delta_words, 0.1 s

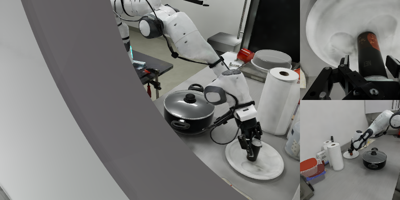R 427 727 719, 35 87 -36, 72 0 70, 70. Camera 781, 0 56 83, 100 0 0

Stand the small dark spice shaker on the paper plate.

R left 1 up 2 away 2 tipaway 0 open 1
